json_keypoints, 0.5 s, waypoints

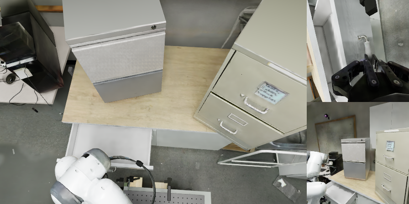R 248 265 -81, 69 -25 -68, -65 20 -73, 16. Camera 196 -58 1299, 36 3 -93, 6 -100 -1
{"arm": {"points": [165.2, 294.6, 0.8, 259.5, 260.9, -67.8, 236.2, 268.2, -94.0]}}

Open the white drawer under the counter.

{"arm": {"points": [158.2, 297.7, -0.5, 248.4, 263.2, -72.4, 235.8, 267.9, -87.7]}}
